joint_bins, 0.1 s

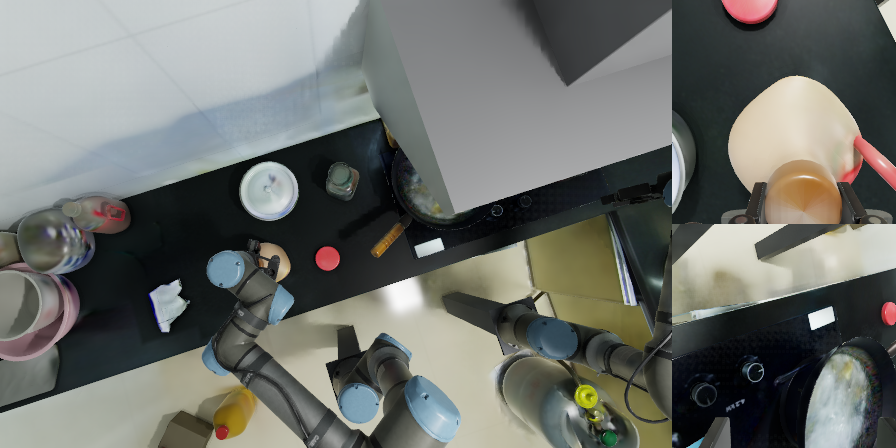R joints -121 -87 -92 -111 123 156, 338 -491 356, 3 63 -78, 22 75 62, 88. L joints -55 -89 -103 -77 90 154, 469 463 248, 0 0 -100, -87 50 0, 45. Camera 415 233 1330, 9 -3 -100, -30 -95 0

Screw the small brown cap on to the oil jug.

128 128 128 128 128 128 255 128 128 128 128 128 133 15
